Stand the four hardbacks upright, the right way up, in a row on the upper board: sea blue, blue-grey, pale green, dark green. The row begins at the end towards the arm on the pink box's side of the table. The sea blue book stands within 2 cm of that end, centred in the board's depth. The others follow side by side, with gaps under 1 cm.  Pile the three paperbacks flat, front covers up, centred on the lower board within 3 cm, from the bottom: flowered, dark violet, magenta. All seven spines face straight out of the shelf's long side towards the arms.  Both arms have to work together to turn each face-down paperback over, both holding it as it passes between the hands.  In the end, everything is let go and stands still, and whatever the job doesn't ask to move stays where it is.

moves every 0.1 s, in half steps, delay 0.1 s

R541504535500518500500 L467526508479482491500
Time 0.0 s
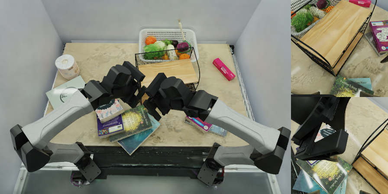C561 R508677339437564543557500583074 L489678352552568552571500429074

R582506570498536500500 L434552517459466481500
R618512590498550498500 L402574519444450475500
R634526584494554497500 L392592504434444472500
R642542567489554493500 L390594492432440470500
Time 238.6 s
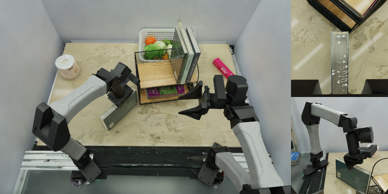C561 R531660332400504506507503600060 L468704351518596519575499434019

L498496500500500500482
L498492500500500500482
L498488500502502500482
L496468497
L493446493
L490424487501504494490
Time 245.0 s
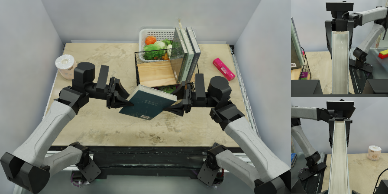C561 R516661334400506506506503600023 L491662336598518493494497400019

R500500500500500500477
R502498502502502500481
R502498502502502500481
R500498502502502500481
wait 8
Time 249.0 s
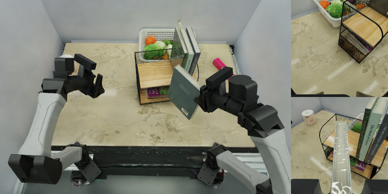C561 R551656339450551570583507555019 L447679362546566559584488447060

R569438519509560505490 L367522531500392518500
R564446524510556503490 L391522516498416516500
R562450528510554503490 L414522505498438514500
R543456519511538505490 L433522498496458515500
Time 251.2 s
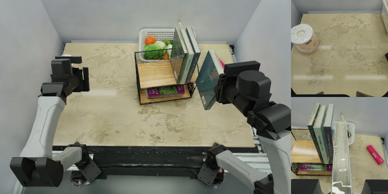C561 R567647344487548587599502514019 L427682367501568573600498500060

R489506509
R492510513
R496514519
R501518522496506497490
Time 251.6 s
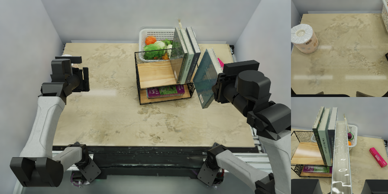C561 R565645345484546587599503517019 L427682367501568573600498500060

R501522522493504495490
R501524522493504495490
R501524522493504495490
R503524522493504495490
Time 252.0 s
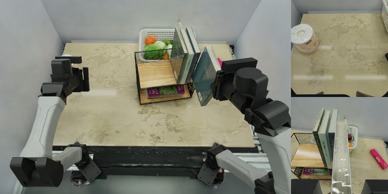C561 R564645347484545588599504516019 L427682367501568573600498500060

R503526522493502495490
R503526524493502495490
R501528522491500493490
R501534522491500493490
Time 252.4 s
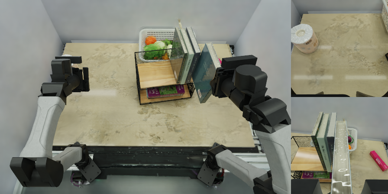C561 R564645350484544589599504515019 L427682367501568573600498500060

R501532522491500493490
R503530522493500493490
R502534516491500491490
R504534512489500491490
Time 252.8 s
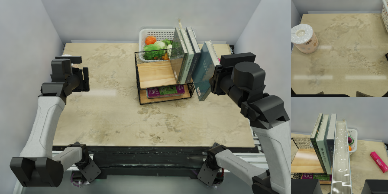C561 R564645352484544589599505515019 L427682367501568573600498500060

R503534508489500491490
R505532507491500493490
R505530505491500493490
R505530505491500493490
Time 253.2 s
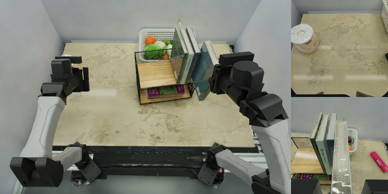C561 R563645353485544588599504515019 L427682367501568573600498500060

R504530503491500493490
R502526504493500495490
R502516502
R502506500
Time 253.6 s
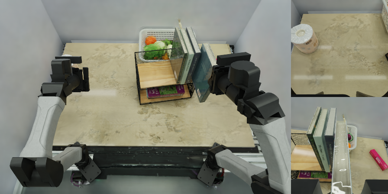C561 R564648353486547587599502515019 L427682367501568573600498500060

hold
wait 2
R500502514
R497504527
R497506539
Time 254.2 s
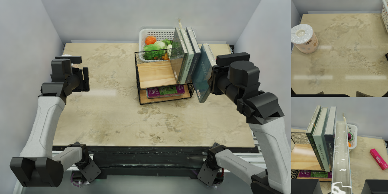C561 R564649354485548587599503515019 L427682367501568573600498500060

R495510541
R495510543
R496508545
R496508547
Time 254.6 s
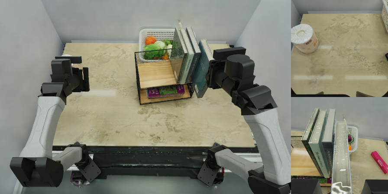C561 R563650361485548587599503515019 L427682367501568573600498500060

R494506547
R494504549
R494500549
R496498545
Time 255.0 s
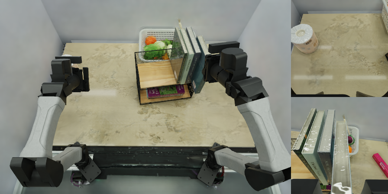C561 R561653369485549586599503515019 L427682367501568573600498500060

R497492539
R498496529
R499502522
R498506518
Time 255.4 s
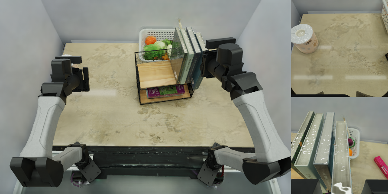C561 R560654375485548586599503515019 L427682367501568573600498500060

R498512516
R499512510
R501512504
R500512502
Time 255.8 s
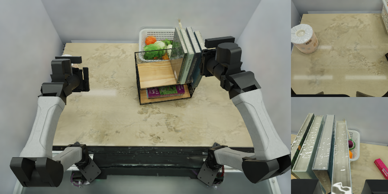C561 R560654377485547587599503516019 L427682367501568573600498500060

R500512502
R500512502
R502512502
R502512502
R502510502
R502510500
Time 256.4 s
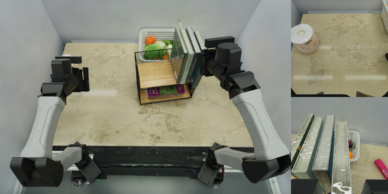C561 R560654377485546587599503516019 L427682367501568573600498500060

R502510500
R502510500
R502510500
R502510500
R502510500
R502508498498502498528
R501508496496502497528
R501506496496502497525
R499500494
R496496488
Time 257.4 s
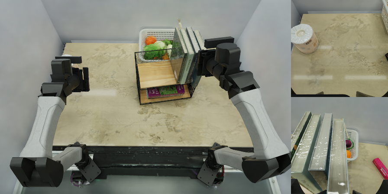C561 R561656378487547587599501514047 L427682367501568573600498500060

R498496482
R498496468
R498494456
R501490443
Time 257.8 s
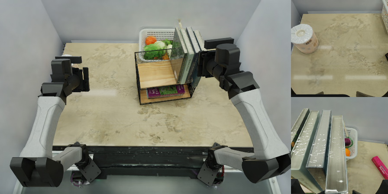C561 R562657375489550586599500513047 L427682367501568573600498500060

R501484441
R496484456502496504500
R491488473502496504500
R490492483
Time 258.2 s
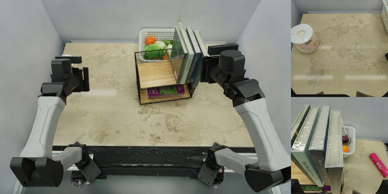C561 R564656370489548587599500513047 L427682367501568573600498500060

R488496485
R488492485
R488490485
R490490487
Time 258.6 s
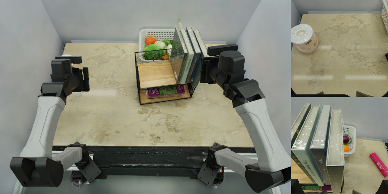C561 R563656369488548587599500513047 L427682367501568573600498500060

R495492493
R496494497
R498496498
R498494498
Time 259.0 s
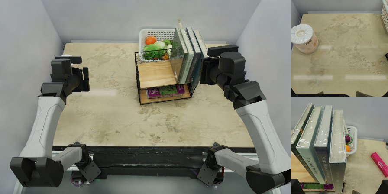C561 R563656368488548587599501514047 L427682367501568573600498500060

R498494500
R498494500
R498494500
R498494500
R498494500
R498494500
R498494500
R500494500
R500494500
R500494502
R500494502
R500494502
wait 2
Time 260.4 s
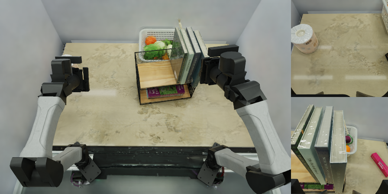C561 R562655368487548587599501514047 L427682367501568573600498500060

hold
hold
R499518504502500500460
R497534506506500501460
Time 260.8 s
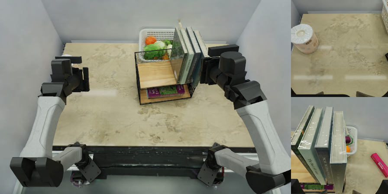C561 R562654368487547587599501514031 L427682367501568573600498500060

R495554507508500501469
R496578501502498498491
R496582502500500498500
R499580504499500496500
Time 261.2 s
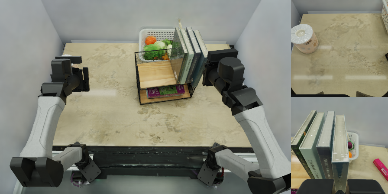C561 R561658370485539591599503515000 L427682367501568573600498500060

R499564508
R502552512496502497500
R501540520495502495500
R500542528493502495500
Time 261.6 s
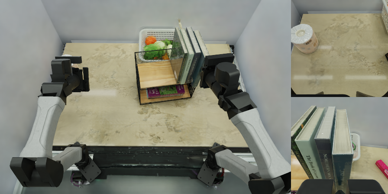C561 R560662372484535592599504515000 L427682367501568573600498500060

R500546532491502493500
R500544534491502493500
R498540534491500493500
R500534534491500495500
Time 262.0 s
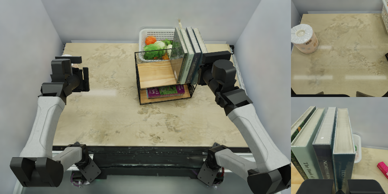C561 R559663376484535592599504515000 L427682367501568573600498500060

R502526532493500495500
R506516530497502494500
R507512523
R508512519
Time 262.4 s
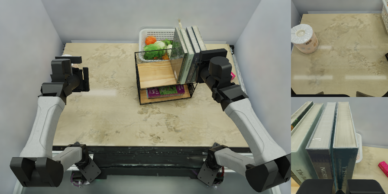C561 R558666380485537592599503515000 L427682367501568573600498500060

R510512513
R510512513
R510512503
R513512492
R516514466
R520512439
R517516445
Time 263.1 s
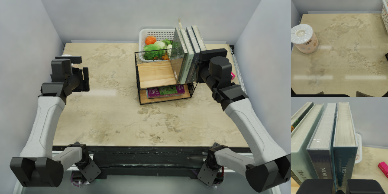C561 R558665378485537592599503515000 L427682367501568573600498500060

R512522466
R506538487491502495500
R505544491489502495500
R505544491489502495500
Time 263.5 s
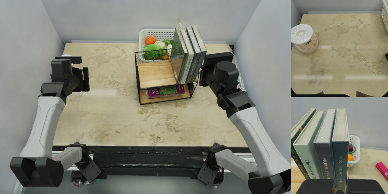C561 R560662374485534593599503515000 L427682367501568573600498500060

R505544491489502495500
R503534492491500495500
R503516496
R502504498
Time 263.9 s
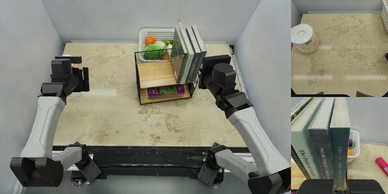C561 R560667373486538591599502515000 L427682367501568573600498500060

hold
hold
R504488471494500499540
R509476442490500497540
R509448430492500501540
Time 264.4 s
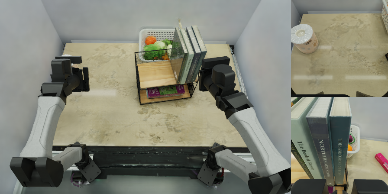C561 R561671369486545588599500515020 L427682367501568573600498500060

R508412434503502506529
R507404441507504507512
R507414441503504508500
R505434463503506508500
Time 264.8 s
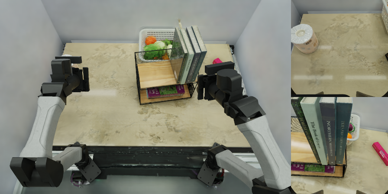C561 R563666355487554583599498517061 L427682367501568573600498500060

R502444484507506509500
R498458496509504509500
R498464500509504509500
R496466502509504509500
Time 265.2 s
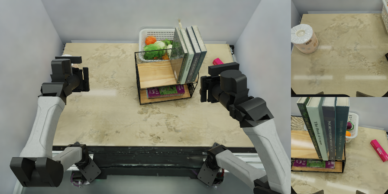C561 R564662351488555583599498516060 L427682367501568573600498500060

R496466502509504509500
R496466502507502509500
R496466502507502509500
R498472502507502507500
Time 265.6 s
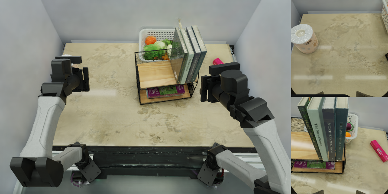C561 R564660351488553584599499515060 L427682367501568573600498500060

R496486501
R498496500
R500496500
R500496502
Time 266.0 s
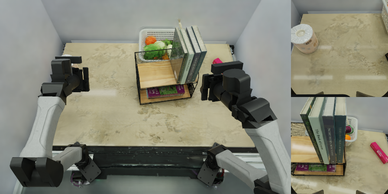C561 R564658351487552585599501514060 L427682367501568573600498500060

hold
hold
hold
hold
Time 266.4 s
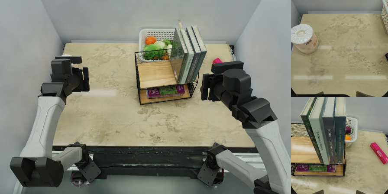C561 R564658351487551585599501514060 L427682367501568573600498500060

hold
hold
hold
hold
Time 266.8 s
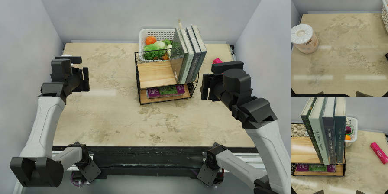C561 R564658351487551585599501514060 L427682367501568573600498500060

hold
hold
hold
hold
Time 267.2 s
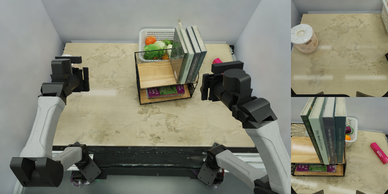C561 R564658351487551585599501514060 L427682367501568573600498500060

hold
hold
hold
hold
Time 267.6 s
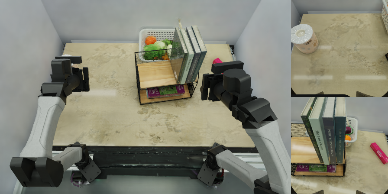C561 R564658351487551585599501514060 L427682367501568573600498500060

done
